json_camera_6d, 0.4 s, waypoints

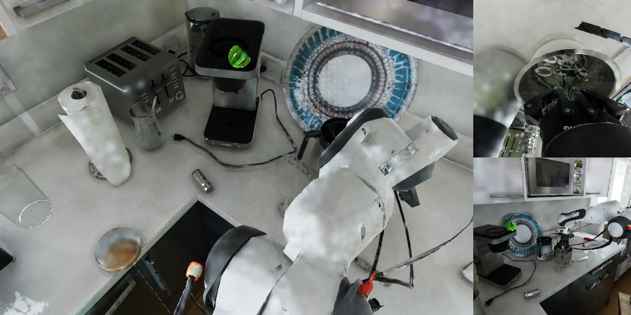R 300 128 870, -34 55 76, -14 77 -62, 13. Camera 823, 0 -63 -78
{"arm": {"position": [0.300, 0.128, 0.870], "rotation": [0.928, 0.320, 0.190, -0.140, 0.773, -0.619], "gripper": 0.013}}

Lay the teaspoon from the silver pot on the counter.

{"arm": {"position": [0.243, 0.074, 0.828], "rotation": [0.724, 0.504, 0.471, -0.133, 0.771, -0.622], "gripper": 0.000}}
